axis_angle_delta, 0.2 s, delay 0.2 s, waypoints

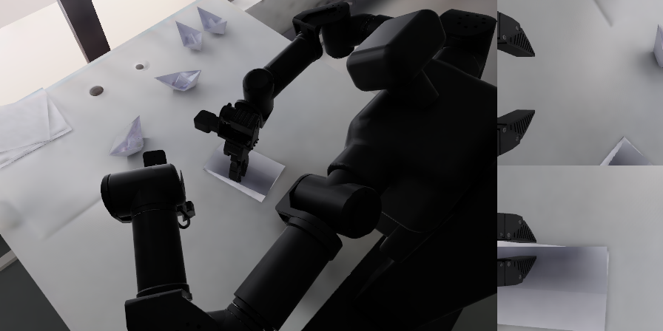R 329 132 62, -2 9 -100, 25 -96 -9, 20. L 345 383 141, 26 0 -97, -56 -82 -15, 76. Camera -79 540 1041, 35 -39 -85, -74 -67 0

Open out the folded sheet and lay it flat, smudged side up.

right position: -0.3 0.1 -0.7; rotation: 0.31 -0.78 -0.55 0.5; gripper: 1.9
left position: 0.0 0.0 0.0; rotation: 0.40 -0.53 0.75 0.3; gripper: 7.6
